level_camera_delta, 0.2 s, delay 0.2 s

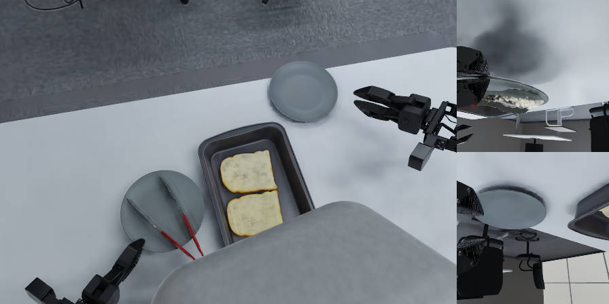R 338 755 406, -73 41 54, -33 -91 25, 33. L -208 797 40, 40 48 78, 22 -88 43, 3. Camera 873, 0 95 32, 100 0 0

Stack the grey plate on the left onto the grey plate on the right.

R500500500500500500501 L500469501504500498497
